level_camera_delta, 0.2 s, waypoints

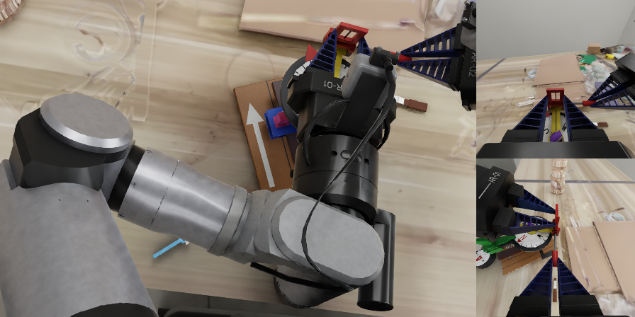R 291 666 242, -74 65 18, 20 -4 98, 11. L 208 635 252, 20 24 95, 98 4 -21, 33. Camera 847, 12 98 16, 99 -12 0

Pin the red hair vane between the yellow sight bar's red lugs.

R496500502500499501489 L500500500500500500467
